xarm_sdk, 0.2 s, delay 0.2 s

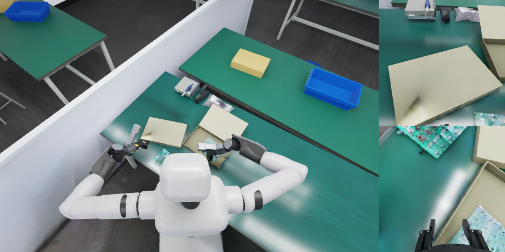R 350 -110 72, 14 51 -85, 99 -10 11, 46. L 461 250 84, 56 -50 -66, -62 -78 6, 0. Camera -154 14 1256, 53 -3 -85, -5 -100 0
right.set_servo_cartesian([350.1, -109.8, 72.1, 172.9, -31.5, 88.2])
right.set_gripper_position(553)
left.set_servo_cartesian([460.7, 250.3, 84.4, 174.8, -48.5, -34.3])
left.set_gripper_position(0)

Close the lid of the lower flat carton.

right.set_servo_cartesian([358.0, -135.9, 73.2, 174.5, -35.1, 81.7])
right.set_gripper_position(538)
left.set_servo_cartesian([471.4, 255.5, 82.4, 172.9, -48.5, -31.2])
